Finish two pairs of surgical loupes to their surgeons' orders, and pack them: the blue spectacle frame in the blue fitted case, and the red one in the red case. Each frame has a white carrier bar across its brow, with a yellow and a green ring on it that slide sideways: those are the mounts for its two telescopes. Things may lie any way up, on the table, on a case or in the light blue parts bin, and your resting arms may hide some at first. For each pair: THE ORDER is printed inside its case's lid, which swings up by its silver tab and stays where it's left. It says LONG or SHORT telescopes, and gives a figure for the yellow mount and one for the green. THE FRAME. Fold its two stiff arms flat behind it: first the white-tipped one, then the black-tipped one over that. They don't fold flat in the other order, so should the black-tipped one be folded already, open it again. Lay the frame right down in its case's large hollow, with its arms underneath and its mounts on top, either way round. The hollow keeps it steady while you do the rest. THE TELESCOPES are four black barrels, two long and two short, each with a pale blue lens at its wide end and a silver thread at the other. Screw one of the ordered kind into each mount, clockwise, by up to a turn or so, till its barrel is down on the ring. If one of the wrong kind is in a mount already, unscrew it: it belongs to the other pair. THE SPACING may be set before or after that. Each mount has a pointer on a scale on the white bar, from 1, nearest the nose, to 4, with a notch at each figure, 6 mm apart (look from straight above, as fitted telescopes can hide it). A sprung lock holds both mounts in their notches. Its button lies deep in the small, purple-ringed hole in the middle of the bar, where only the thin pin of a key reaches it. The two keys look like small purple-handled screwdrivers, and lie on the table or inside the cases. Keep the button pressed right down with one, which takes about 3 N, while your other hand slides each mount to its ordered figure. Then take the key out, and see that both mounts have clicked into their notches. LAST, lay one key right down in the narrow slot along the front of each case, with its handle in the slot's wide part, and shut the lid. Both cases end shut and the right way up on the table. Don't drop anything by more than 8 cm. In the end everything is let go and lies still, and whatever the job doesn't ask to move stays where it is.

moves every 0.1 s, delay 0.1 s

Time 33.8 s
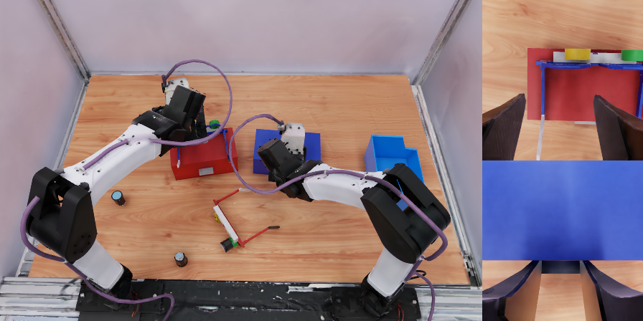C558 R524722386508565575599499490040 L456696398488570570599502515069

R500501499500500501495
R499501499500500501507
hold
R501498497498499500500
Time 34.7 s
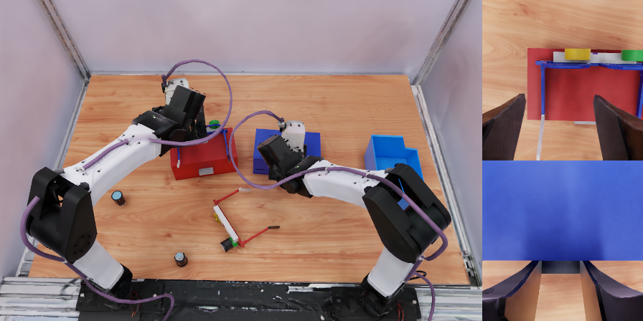C558 R524720386508569572600499490040 L456696398488570570599502515069

R502459512497499500500
R503456516498499499500
R503457521
R503458524500499499500
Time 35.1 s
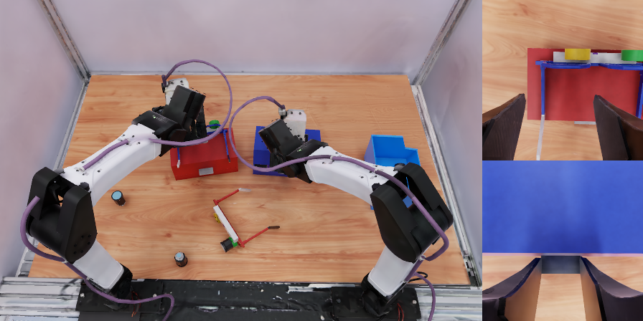C558 R525711390507573568600500490040 L456696398488570570599502515069

R504464526499499499500
R504470527
R503476528497499499500
R503479528
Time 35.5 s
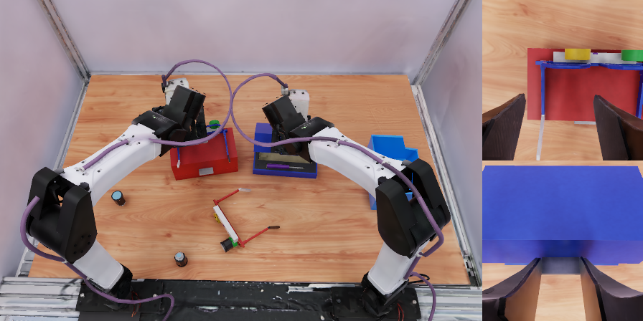C558 R525704396506575566600500490040 L456696398488570570599502515069

R503483524
R503486521500499499500
R503490518
R503492516499499498507
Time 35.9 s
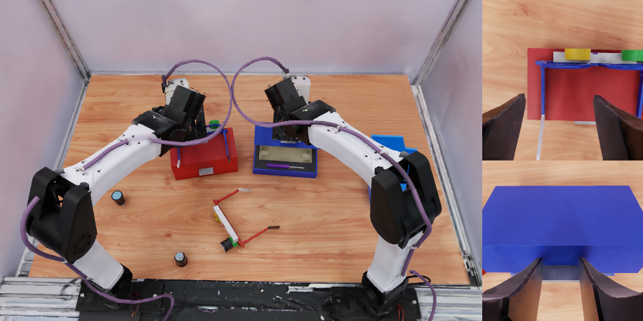C558 R525699403505575566599502490037 L456696398488570570599502515069

R500500500500500500500
R500500500
R500501498500500500507
hold
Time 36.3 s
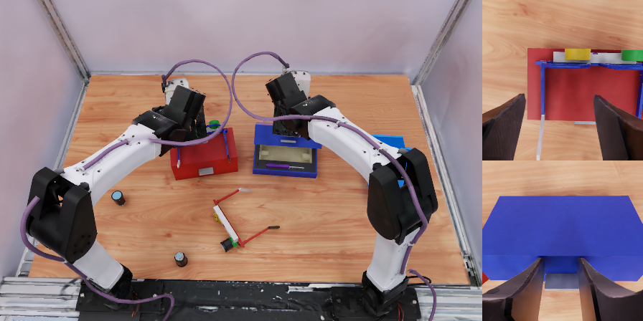C558 R525699404505575566599502490033 L456696398488570570599502515069

hold
R502500500500500500507
hold
hold
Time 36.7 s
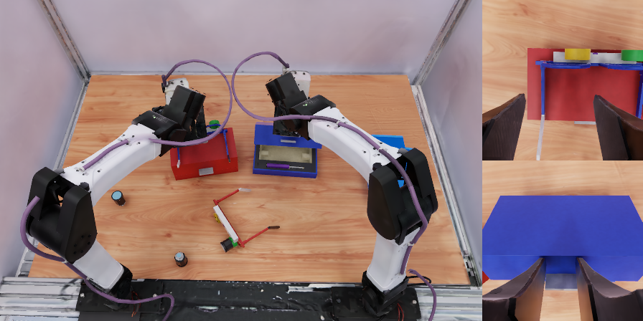C558 R525699404505575566600502490030 L456696398488570570599502515069

R501500499500500499507
hold
R505497489500501498514
R509494479501502496508
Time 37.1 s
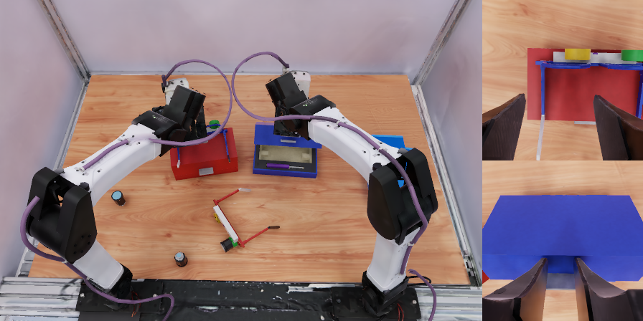C558 R525699404505575566600502490031 L456696398488570570599502515069

R513492469501502495524
R513486467502501496515
R511482470502501497514
R503485482504502498508
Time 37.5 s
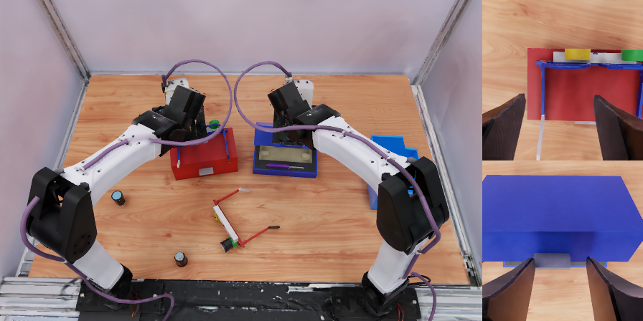C558 R528698395506575566600500491055 L456696398488570570599502515069

R496491492506503498507
R491496498506502499505
R491496502507502500500
R491493506508503501500
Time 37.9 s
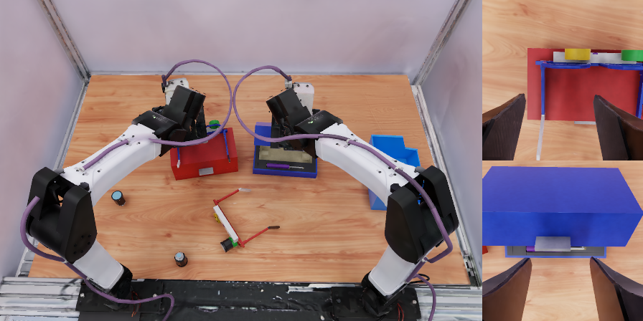C558 R527697393507573568600499491061 L456696398488570570599502515069

R493492507507503501500
R496494502504502500500
R498498498501501499500
R500501495499501498500
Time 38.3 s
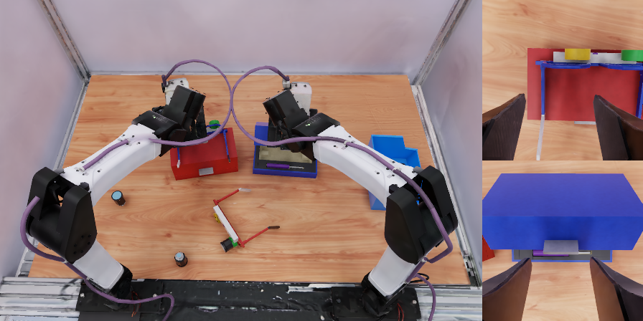C558 R525697394506570571600501490061 L456696398488570570599502515069

R500501495
R500501495
R501501496
R501500496
R502500497
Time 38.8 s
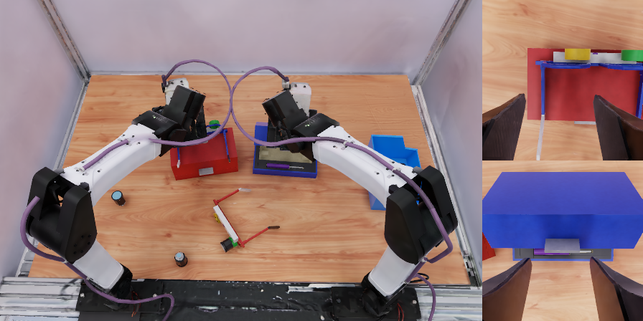C558 R525697393507571570600500490061 L456696398488570570599502515069

R502500498
R502499500
R501498501
R500498501
